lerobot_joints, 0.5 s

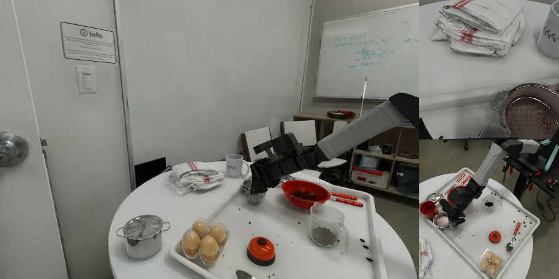R joints -2 152 108 9 0 0, 646 -24 58, 82 -3 -57, -4 -100 0, 50. Camera 347 613 424, 61 -75 -25, -77 -64 1
{"j1.pos": -2.1, "j2.pos": 151.9, "j3.pos": 108.3, "j4.pos": 8.9, "j5.pos": 0.1, "j6.pos": -0.3, "grip.pos": 67}

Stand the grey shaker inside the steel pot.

{"j1.pos": -2.0, "j2.pos": 149.4, "j3.pos": 108.0, "j4.pos": 9.2, "j5.pos": 0.3, "j6.pos": -0.3, "grip.pos": 27}
